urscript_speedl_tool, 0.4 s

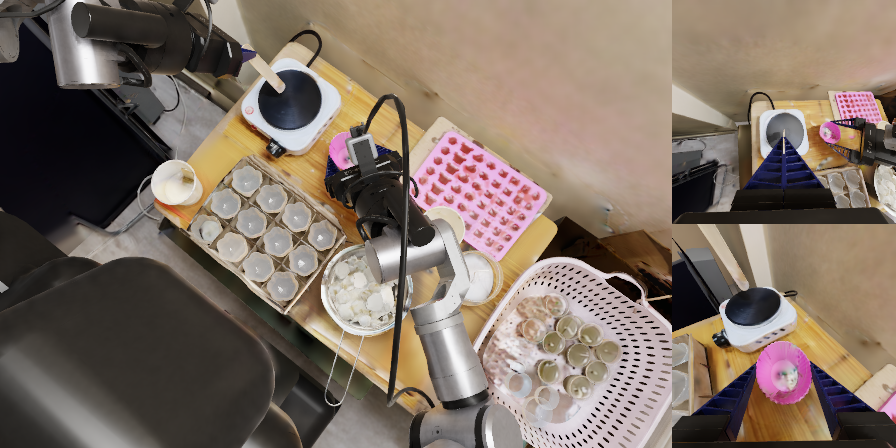R 22 866 307, -33 55 77, 92 2 38, 74. L -137 713 419, 56 73 38, 72 -21 -66, 2. Camera 935, 0 98 19, 100 0 0

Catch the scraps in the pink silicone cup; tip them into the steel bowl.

speedl(in_tool([-0.027, 0.011, 0.035, -0.02, 0.00, -0.01]), a=5) # right
rq_move(90) # right
speedl(in_tool([0.000, 0.000, 0.000, 0.00, 0.00, 0.00]), a=5) # left
rq_move(255) # left
